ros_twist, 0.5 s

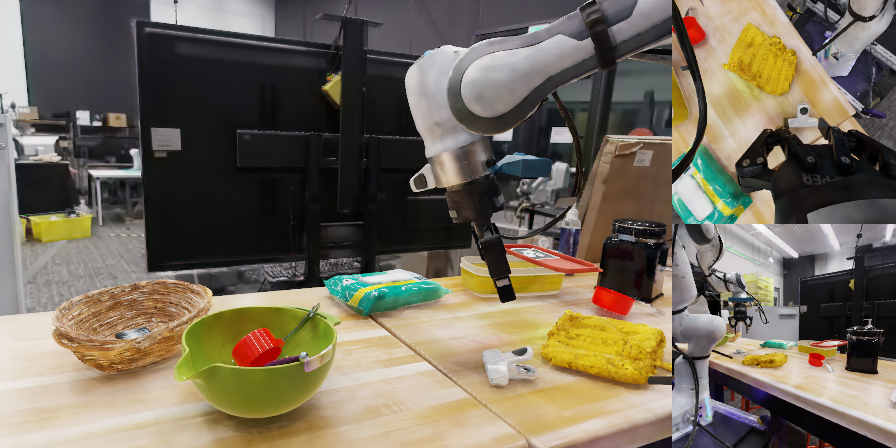R 325 47 122, -27 -28 -92, -67 75 -3, 56. Camera -31 618 318, 79 -58 -17, -59 -81 3

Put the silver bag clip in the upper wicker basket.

twist: {linear: {x: -0.005, y: 0.015, z: -0.021}, angular: {x: -0.01, y: 0.01, z: 0.04}}
gripper: {position: 0.056}
